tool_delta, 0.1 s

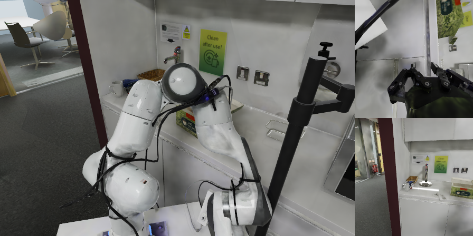R 221 768 653, 24 36 90, 27 -92 30, 55. Camera 717, 0 52 85, 100 0 0

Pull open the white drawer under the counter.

R492505502498499498501
